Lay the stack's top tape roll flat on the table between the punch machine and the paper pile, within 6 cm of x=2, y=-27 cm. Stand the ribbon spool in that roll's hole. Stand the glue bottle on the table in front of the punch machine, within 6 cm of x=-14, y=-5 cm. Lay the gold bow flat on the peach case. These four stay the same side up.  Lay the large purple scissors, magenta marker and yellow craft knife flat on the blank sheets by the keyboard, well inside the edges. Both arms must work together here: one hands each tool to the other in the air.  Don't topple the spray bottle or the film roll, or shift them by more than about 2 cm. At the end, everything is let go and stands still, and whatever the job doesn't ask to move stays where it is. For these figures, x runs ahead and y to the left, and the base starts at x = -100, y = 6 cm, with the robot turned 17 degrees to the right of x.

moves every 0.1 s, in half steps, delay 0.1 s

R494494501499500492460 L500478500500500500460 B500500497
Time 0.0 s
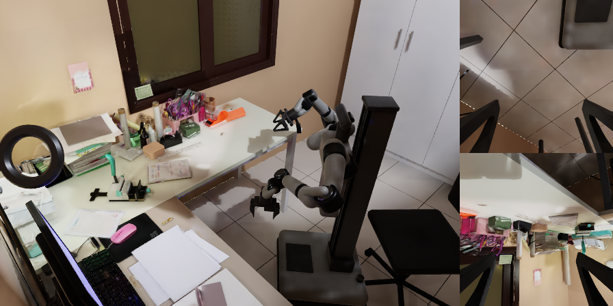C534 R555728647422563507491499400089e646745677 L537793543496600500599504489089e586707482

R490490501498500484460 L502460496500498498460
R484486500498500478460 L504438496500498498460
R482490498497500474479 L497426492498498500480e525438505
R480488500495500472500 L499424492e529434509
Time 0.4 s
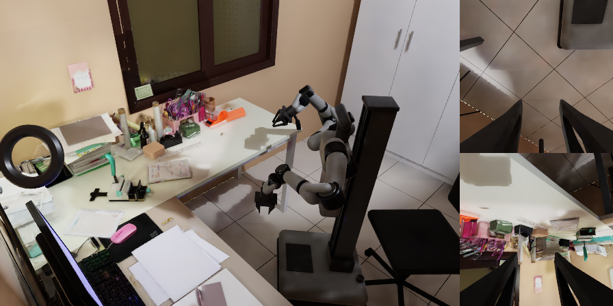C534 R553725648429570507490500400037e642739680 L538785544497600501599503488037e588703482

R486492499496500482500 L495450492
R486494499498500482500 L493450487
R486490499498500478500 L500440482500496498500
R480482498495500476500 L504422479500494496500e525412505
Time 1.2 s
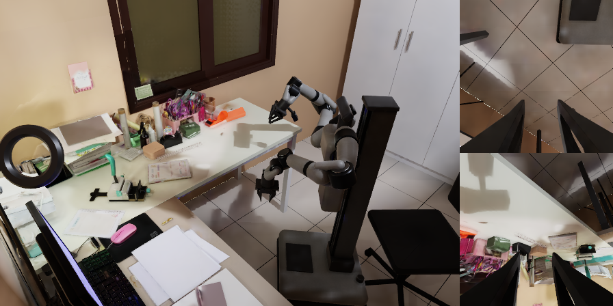C534 R549722648446584503491498400035e633720684 L537765541496600499599504491035e594681484

R488484505500502480500 L502458466500490498500
R486472503500502486500 L503452468500490498500e517424504
R494474505503502488500 L502466480e503428508
R498484502503502492500 L497472488
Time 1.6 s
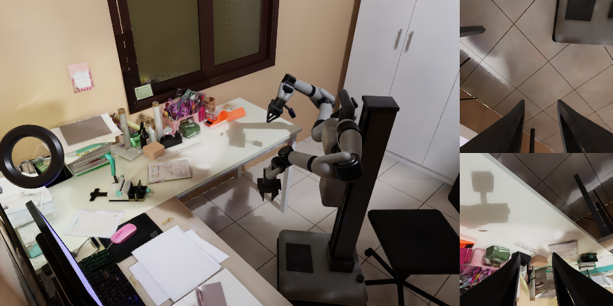C534 R546720648455589501491497400035e631711684 L540760535499600500600501497035e597672483

R492480503502502486500 L491464473500494504500
R484488502498500480500 L502464447500486500500
R488476505502502484500 L503474449498486500500
R488464503502502486500 L504470447500484500500
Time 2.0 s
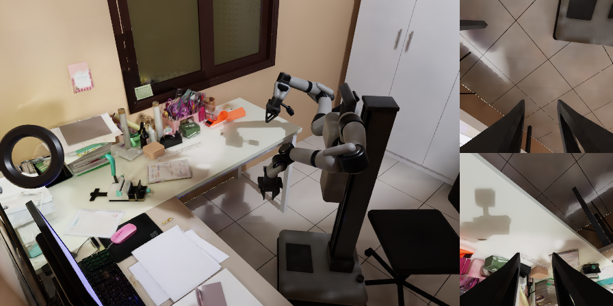C534 R545720648465594500491497400035e628702685 L538753530497600499600503502035e600664483

R492478505501502488500 L509482469502490498500
R488476503502502484500 L509482449500484498500
R484474504502502480500 L509490433500480498500
R482468504501502476500 L515490416502476496500
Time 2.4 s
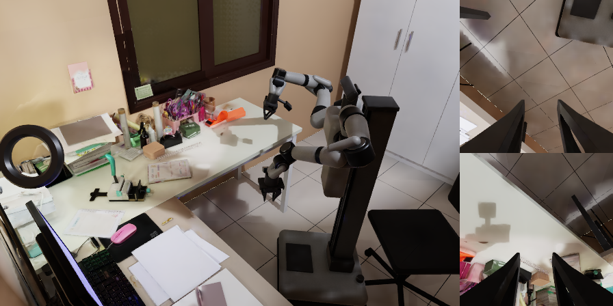C534 R543717649476597500490497401035e623690686 L539750523496600500599504509035e603656482

R486466502501500488500 L510488443500484496500
R484468502501500488500 L512494444500484496500
R484472500498500482500 L513498436502480496500
R482478504499500474500 L515496414502474496500
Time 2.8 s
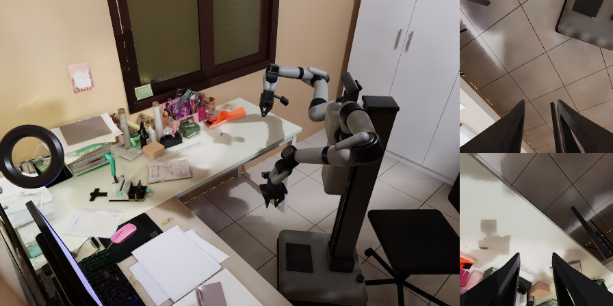C534 R540713649488599499489497401035e617677686 L540748511496600500598504520035e608652481

R488482501502498486500 L512498440500482498500
R490486503503498492500e480438484 L514498448502484496500
R494490503501500490500e482434480 L513498436502482496500
R492484503503500488500 L515496416500476496500
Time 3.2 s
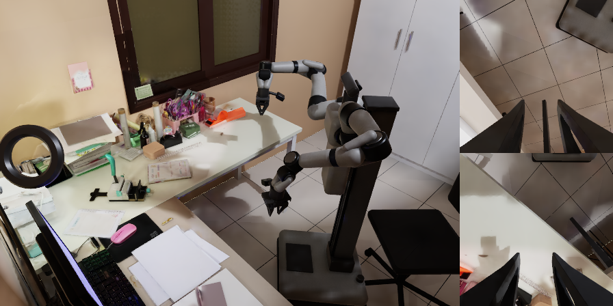C534 R538711649500600497489497401035e611665683 L542748500497600500595503532035e614650481

R492480499 L512498442500482498500
R498494498 L513498452502486498500
Re499472490 L513498448502484498500
Re501466488 L512498440502482496500
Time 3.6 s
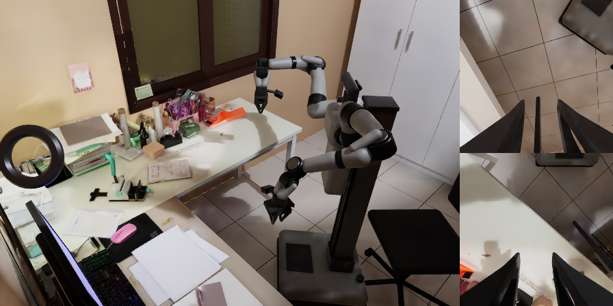C534 R537708649503600498489499401035e608658680 L543747489497600499591503542035e618649481

R500496504 L513498448502484496500
R500492498 L510500463502490496500
L510500479502494498500
Re500468486 L508500481502494498500
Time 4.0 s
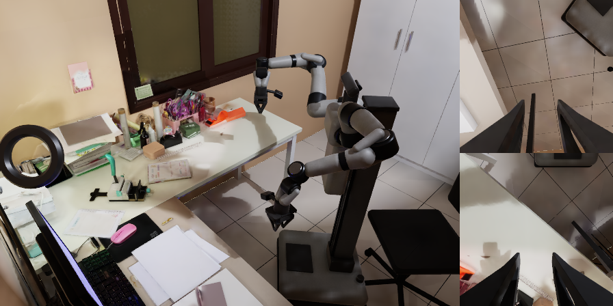C534 R537708649503600499489499401035e608654679 L544746480498600499587502549035e619649481

Re500464486 L508500481502492498500
R500496502 L507500475502492498500
R500496498 L508500479502494498500
L508500481502494498500
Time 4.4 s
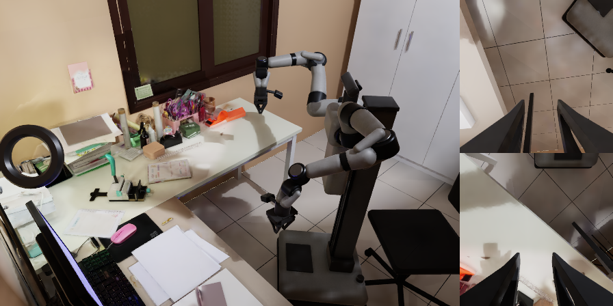C534 R537709649504600499489499401035e608651678 L544746478498600499585502552035e619649481

L508500483502494496500
L508500481502494496500
Re501482492 L508500483
Re501484492 L507502491
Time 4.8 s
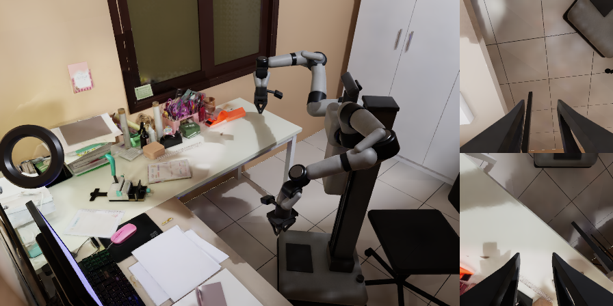C534 R537709649503600498489499401035e608651678 L544746475499600499584502554035e620649481

R500496502 L507500493
R500496500 L507500493
L505500493
L505500493
L506500495
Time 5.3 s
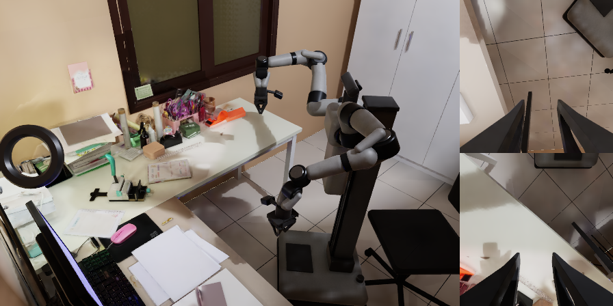C534 R537709649503600499489499401035e608649677 L545746475499600500584501555035e620649481

L506502497
hold
hold
hold
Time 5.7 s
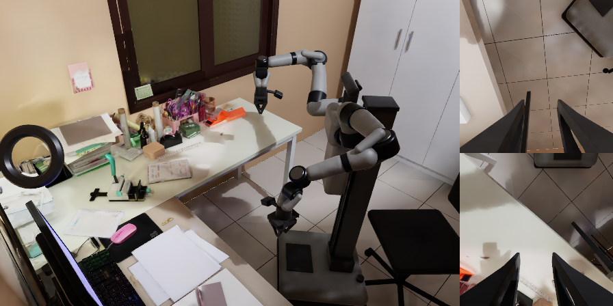C534 R537709649503600498489499401035e608649677 L545747474500600500583500555035e620649481

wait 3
R498498502498502502500e502500502
R495496509498506502500e507504505
R492494517494514505500e513508511
R487494528491522507500e520514516
R482494536489528509500e526522521
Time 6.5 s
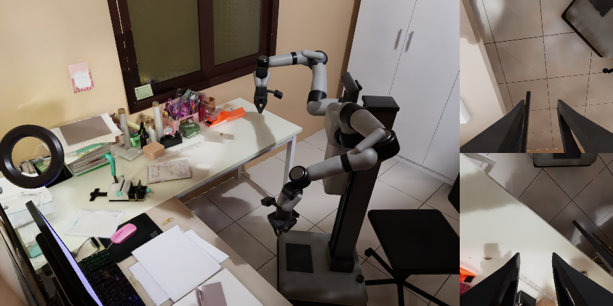C534 R537709652502600497484497401035e610650678 L545747474500600500583500555035e620649481

R478492539487532511500e529528523
R476496543483538512500e531534525
R474504541481540512500e529542525
R469508531479538510500e523550524
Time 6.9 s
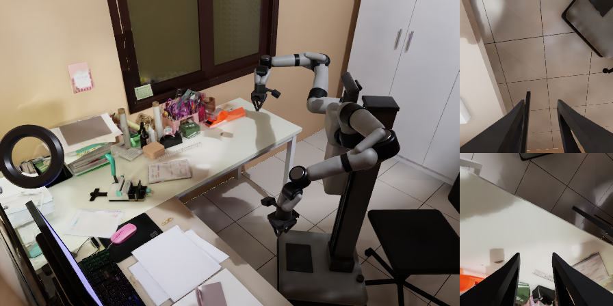C534 R534710659496599488463487408035e615656682 L545747474500600500583500555035e620649481

R465514516475536509500e514556523
R462526502472534505500e506562519
R458534482472530503500e494568515
R447528453472524503500e479566508
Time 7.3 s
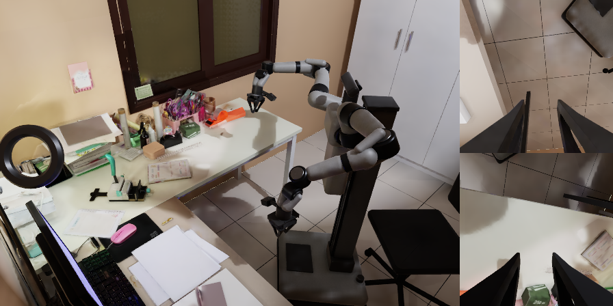C534 R529717662489596474443472423035e617667686 L545747474500600500583500555035e620649481

R449534433472520497500e468564501
R451548401471512493500e453566495
R448540377477504492500e440560484
R450526355483498494500e427548476
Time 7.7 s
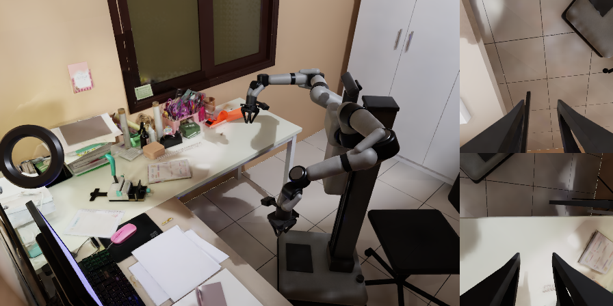C534 R521727648490591459433463436035e611679686 L545747474500600500584500555035e619649481

R458518336489492493500e418538467
R471516322493486493500e413528457
R486514316499480494500e410516447
R502510317508478495500e411504439
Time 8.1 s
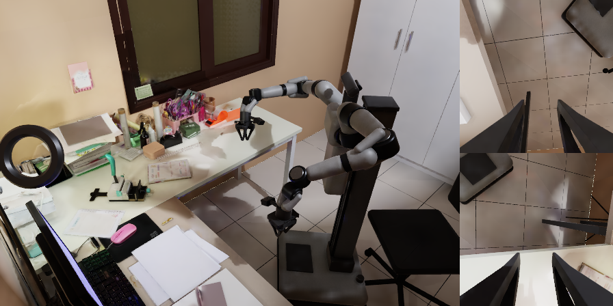C534 R516734620498588453433464434035e598686681 L545747474500600500584500555035e619649481

R517508323514476498500e414492433
R532512336518474502500e420484428
R543518355523474504500e428476425
R547520376525476505500e435472425
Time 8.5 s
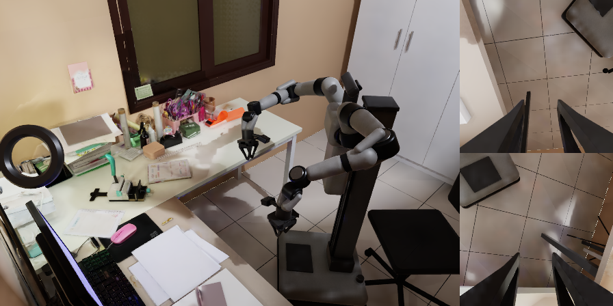C534 R521739586509592462445473421035e582686668 L545747474500600500584500555035e619649481

R547520394525476509500e444468426
R547522414528478513500e454466429
R545526435526480513500e462466432
R539522450524482514500e471468439
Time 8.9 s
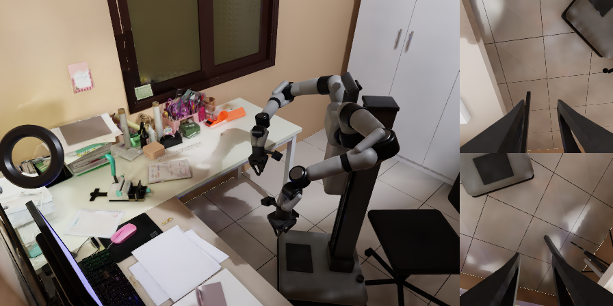C534 R533746564509598484462488408035e570680653 L545747474500600500584500555035e619649481

R528520465520486514500e478472446
R519516474517490512500e483478456
R512510483513492509500e488484467
R503504488507496507500e494488479
